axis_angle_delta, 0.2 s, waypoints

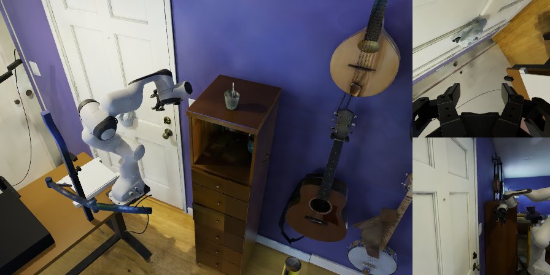R -84 308 -159, -82 -11 -56, 54 -44 -71, 59. Camera 1179 -681 856, -50 59 -64, 77 64 -1

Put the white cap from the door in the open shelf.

position: -2.3 1.3 -1.9; rotation: -0.61 0.55 -0.57 2.8
